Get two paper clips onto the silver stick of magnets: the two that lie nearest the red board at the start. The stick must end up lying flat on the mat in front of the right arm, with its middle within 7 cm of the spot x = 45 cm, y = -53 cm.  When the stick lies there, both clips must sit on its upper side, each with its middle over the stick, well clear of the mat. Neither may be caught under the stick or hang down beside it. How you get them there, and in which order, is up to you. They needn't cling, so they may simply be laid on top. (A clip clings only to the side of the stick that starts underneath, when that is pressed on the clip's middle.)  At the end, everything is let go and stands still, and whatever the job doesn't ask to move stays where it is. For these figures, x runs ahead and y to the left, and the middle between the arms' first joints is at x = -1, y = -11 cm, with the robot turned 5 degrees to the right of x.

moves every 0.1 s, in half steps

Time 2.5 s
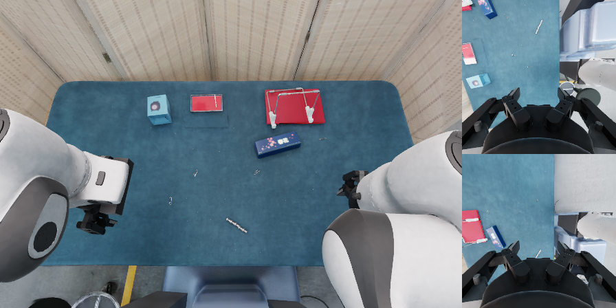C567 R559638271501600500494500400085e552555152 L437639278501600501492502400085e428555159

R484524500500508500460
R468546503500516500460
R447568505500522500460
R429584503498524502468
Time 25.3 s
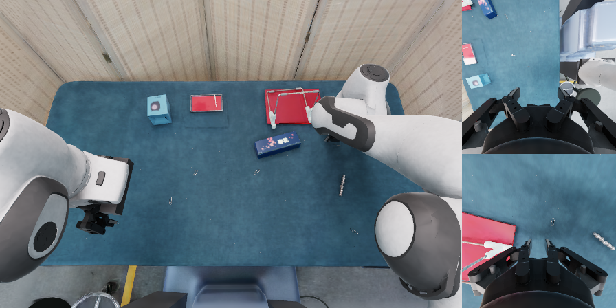C567 R586707354498600500527500404030e574583252 L437639278501600501492502400085e428555159

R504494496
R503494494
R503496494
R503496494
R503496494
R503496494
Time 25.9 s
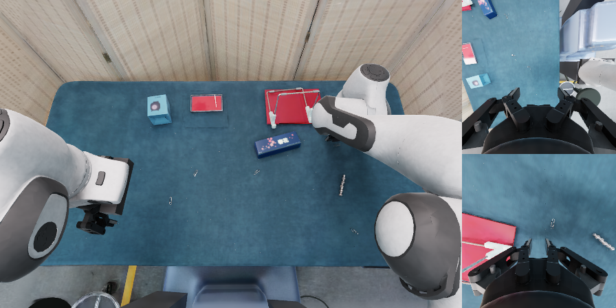C567 R586707354499600500527500404030e574583252 L437639278501600501492502400085e428555159

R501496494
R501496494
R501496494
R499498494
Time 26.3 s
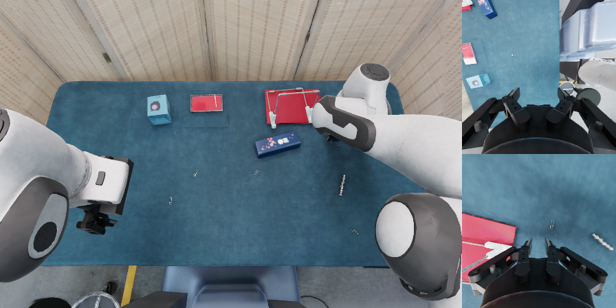C567 R586706354499600500527500404030e574583252 L437639278501600501492502400085e428555159

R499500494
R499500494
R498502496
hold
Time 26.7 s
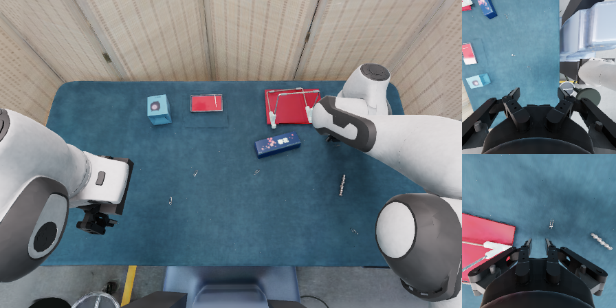C567 R586706353499600499527500404030e574582252 L437639278501600501492502400085e428555159

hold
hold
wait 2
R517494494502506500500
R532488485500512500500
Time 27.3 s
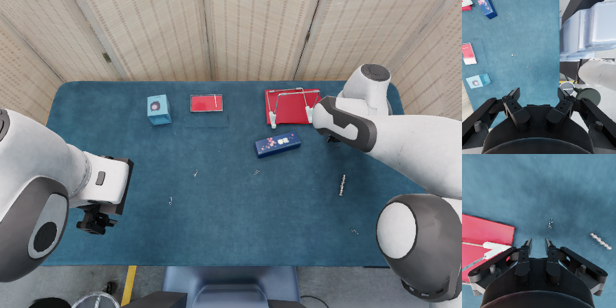C567 R587706353499600499526499403030e574582252 L437639278501600501492502400085e428555159

R536486481500514500500
R538490481502514500500
R534496481502512500500
R528500485502510500500
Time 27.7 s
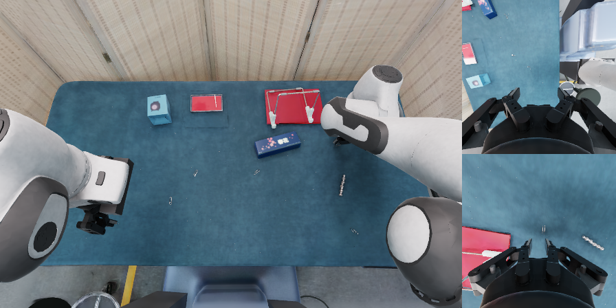C567 R593704350500600499520499402030e576580250 L437639278501600501492502400085e428555159

R521504488502508502500
R517504492502508502500
R510504497502506502500
R510506497502506502500
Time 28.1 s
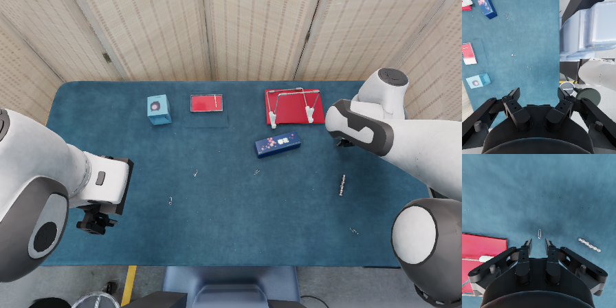C567 R596705348500600499517499401030e577580249 L437639278501600501492502400085e428555159

R510508499502506502500
R510510497502506502500
R508508501502506502500
R504508502
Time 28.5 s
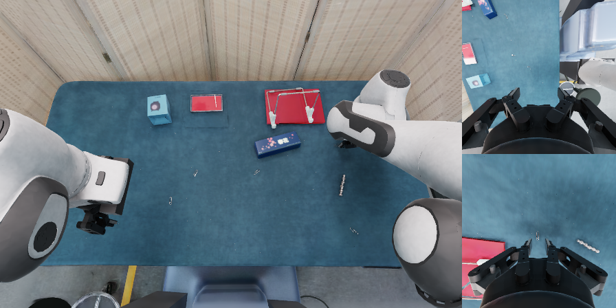C567 R597705347500600498515498401030e577580249 L437639278501600501492502400085e428555159

R501506506
R499504506
R499504506
R499504506
R497504506
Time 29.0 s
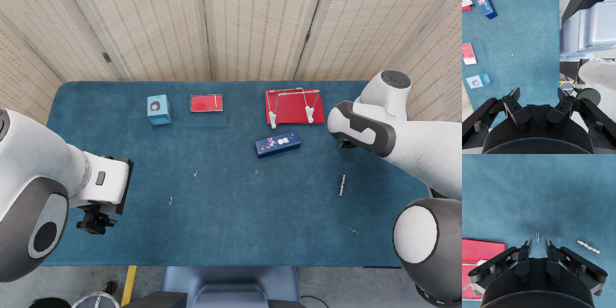C567 R598706347500600499515499401030e577580249 L437639278501600501492502400085e428555159

R495504506
R496504504
R496504504
R496504504
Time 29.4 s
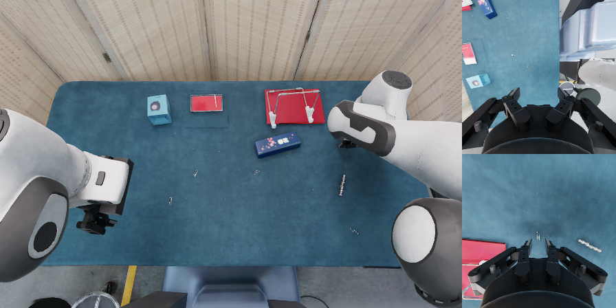C567 R597706347499600499513500401030e577580249 L437639278501600501492502400085e428555159

R498504502
R500504502
R502504502
R504502502
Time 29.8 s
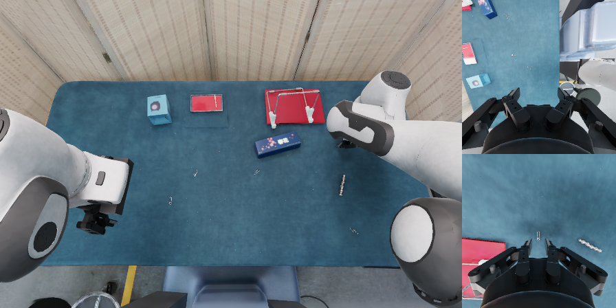C567 R597706347499600499514499401030e577580249 L437639278501600501492502400085e428555159

hold
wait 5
R508508505
R514516505
R514518505
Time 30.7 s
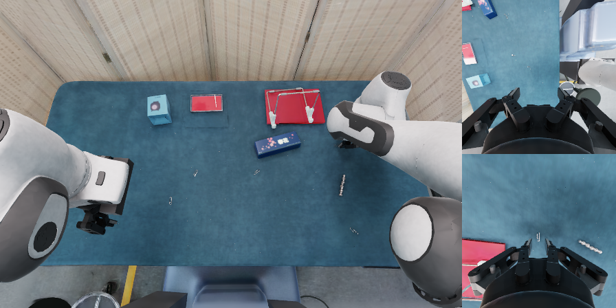C567 R598707347499600499514499401030e577580250 L437639278501600501492502400085e428555159

R512522505
R508524505
R506522505
R504516504
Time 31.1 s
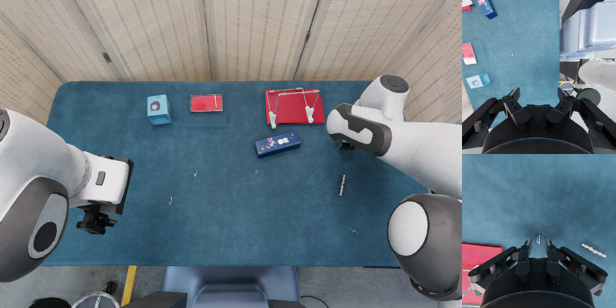C567 R599710347499600499514499401030e577582251 L437639278501600501492502400085e428555159

R504514504
R504512504
R504510504
R504510504
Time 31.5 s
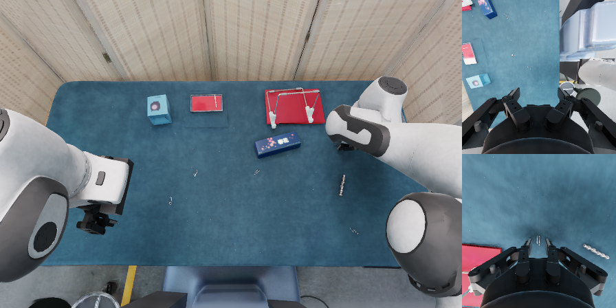C567 R598712347499600499514499401030e578583251 L437639278501600501492502400085e428555159

R506508503
R506508503
R506506503
R504504504
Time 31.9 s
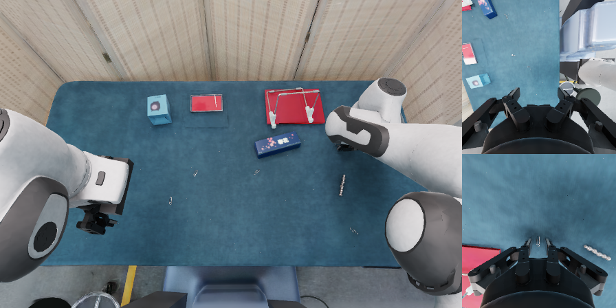C567 R599713347499600499514499401030e578584252 L437639278501600501492502400085e428555159

R504502504
R504500504
R504500504
R504500502
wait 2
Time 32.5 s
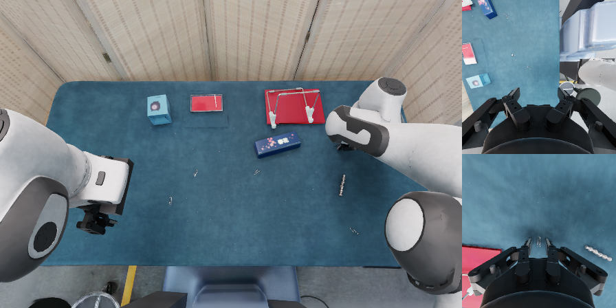C567 R599713348499600500514500401030e578584252 L437639278501600501492502400085e428555159

hold
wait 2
R500500500500502500470
R500500500500502500470
R498500500500502500470
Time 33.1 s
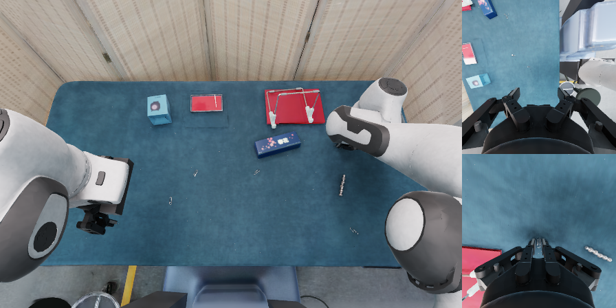C567 R599713348499600500514500401008e578584252 L437639278501600501492502400085e428555159

R498500500500500500485
hold
hold
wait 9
R502500498500502500530
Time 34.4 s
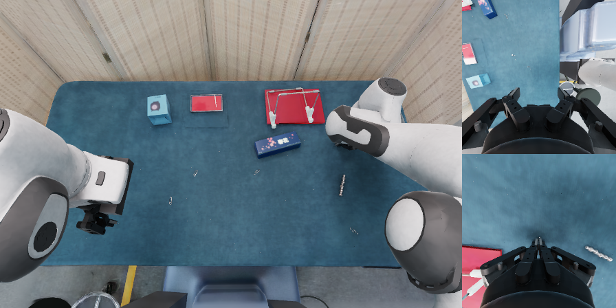C567 R599713348499600500514500401001e578584252 L437639278501600501492502400085e428555159

R502500498500502500530
R500500498500502500530
R500500500500502500518
R498500500500500500506
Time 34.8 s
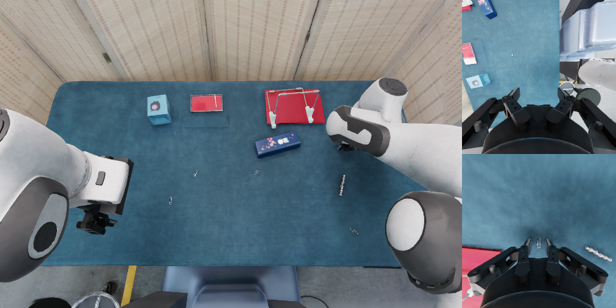C567 R599713348499600500513500401031e578584252 L437639278501600501492502400085e428555159

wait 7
R500502498
R500506498
R500506498
R500504500
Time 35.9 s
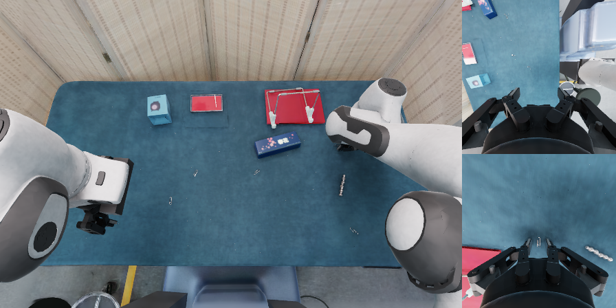C567 R599713348498600499513500401032e578585252 L437639278501600501492502400085e428555159

hold
hold
hold
hold
R502500502500500498468
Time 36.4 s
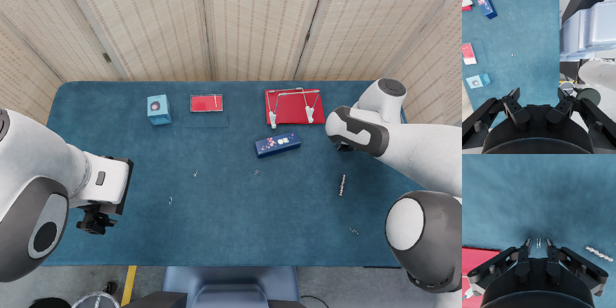C567 R599714348498600499513500401032e578585252 L437639278501600501492502400085e428555159

R502500502500500498468
R502500500500500498469
R502500500500500498483
R502500500500500498493
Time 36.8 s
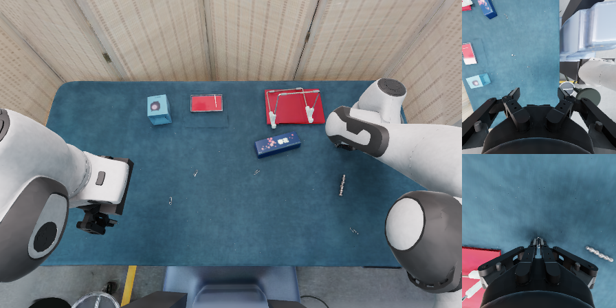C567 R599714348499600500513500401007e578585252 L437639278501600501492502400085e428555159

R500500500500500500493
R500500500500500500493
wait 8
R500488500
R500476500
R499456488500486500493
R498436478500472500493
R494430455500456500493
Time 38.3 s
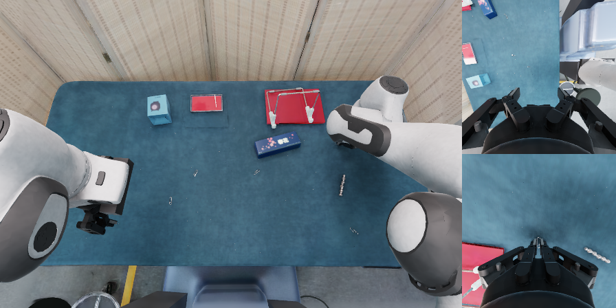C567 R599710349500600501520501402007e578583251 L437639278501600501492502400085e428555159

R491432429498448500493
R489444407496444502493
R488454394496442502493
R486466390498440502493
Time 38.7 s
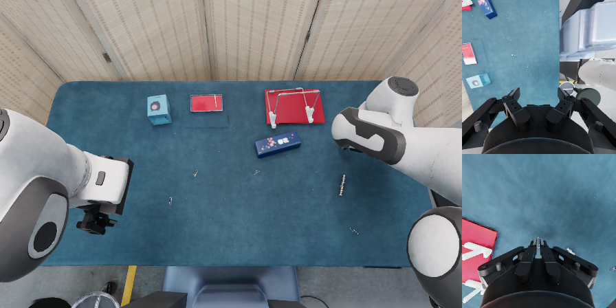C567 R599704340499600500544500410007e578575244 L437639278501600501492502400085e428555159

R486472390498440500493
R484480388500440500493
R484482388500440500493
R485488386500440500493
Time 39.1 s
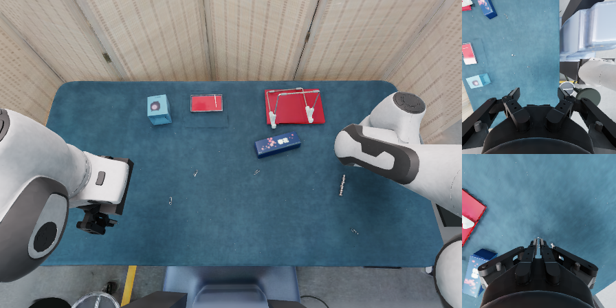C567 R597702327499600499568500427007e579568237 L437639278501600501492502400085e428555159

R487490386500440500493
R486496388500442500493
R487498398500446500493
R490498415500456498493
